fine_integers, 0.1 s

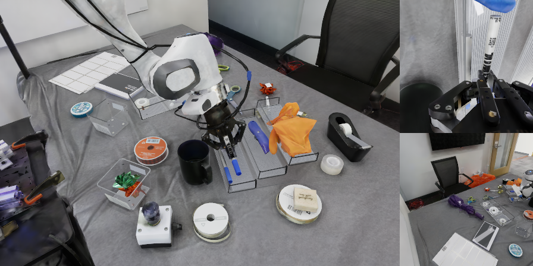R 635 -323 27, 9 -38 -92, 88 -40 26, 13. Camera 273 -745 601, 39 64 -66, 82 -57 -6
63483,-32265,2734,23490,14388,-1697,1291

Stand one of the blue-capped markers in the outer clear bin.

63220,-31836,5141,23508,14412,-1712,0
